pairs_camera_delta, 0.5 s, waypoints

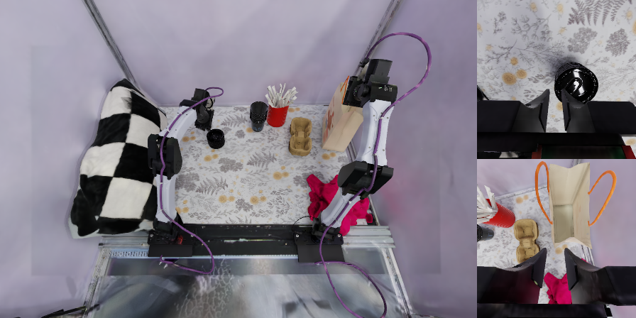R 444 -228 846, 21 -31 93, 97 21 -15, 31. L -159 -154 1084, 12 5 99, 98 18 -13, 22. Camera 957, -2 -51 -86

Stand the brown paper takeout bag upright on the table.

R: position x=-3 y=+3 z=+82 rotation rx=-2.6 ry=-1.5 rz=-1.2 grip=-5 | L: position x=+0 y=+17 z=+18 rotation rx=-3.6 ry=+0.6 rz=+1.0 grip=-1
